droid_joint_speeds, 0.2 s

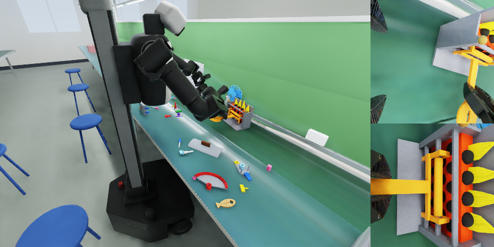R joints 137 -160 -110 -95 -89 25 -68, 485 24 51, 60 8 -79, 13 -99 0, 24. L joints 115 111 86 -89 48 8 -37, 458 263 65, 23 -62 -75, -93 -37 2, 92. Camera -78 -940 647, 23 83 -51, 96 -27 0

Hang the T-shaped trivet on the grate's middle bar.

[0.02, 0.00, 0.04, 0.00, 0.10, -0.05, 0.03, 0.87, 0.00, 0.00, 0.00, 0.00, 0.00, 0.00, 0.00, 0.00]
